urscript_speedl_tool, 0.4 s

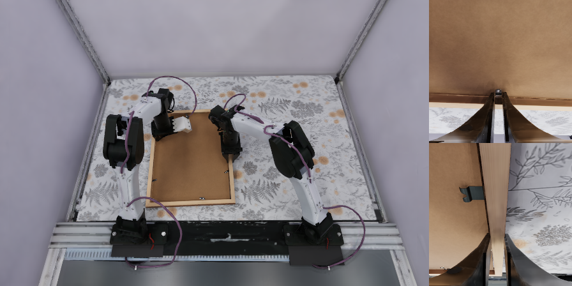R 46 935 450, 0 100 -2, 100 0 4, 15. L -256 938 553, -2 100 -1, 18 0 -98, 7. Camera 959, -2 87 49, 100 2 0

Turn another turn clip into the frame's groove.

speedl(in_tool([-0.001, 0.004, 0.001, -0.01, 0.00, 0.01]), a=5) # right
rq_move(161) # right
speedl(in_tool([-0.001, 0.000, 0.003, 0.00, -0.02, -0.01]), a=5) # left
rq_move(197) # left
